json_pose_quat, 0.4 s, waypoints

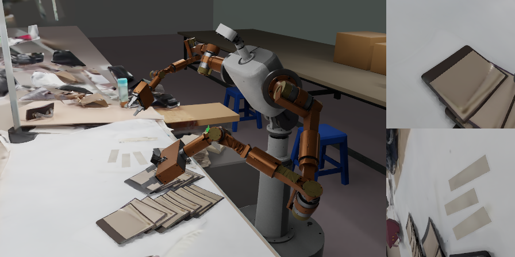R 639 -538 204, 72 39 -57, -37 -47 -80, 84. L 792 404 254, 71 -39 -59, -39 -91 13, 84. Base. Head -7 57. Camera 1064 1571 862, -33 -88 -34, -94 35 0
{"right": {"position": [0.639, -0.538, 0.204], "rotation": [0.368, -0.810, 0.357, -0.285], "gripper": 0.084}, "left": {"position": [0.792, 0.404, 0.254], "rotation": [0.145, 0.879, -0.152, 0.427], "gripper": 0.084}, "base": [0.000, 0.000, 0.000], "head": [-0.130, 0.999]}

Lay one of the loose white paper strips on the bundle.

{"right": {"position": [0.664, -0.546, 0.200], "rotation": [0.275, -0.850, 0.394, -0.216]}, "left": {"gripper": 0.083}, "base": [0.000, 0.000, -0.001], "head": [-0.130, 0.998]}
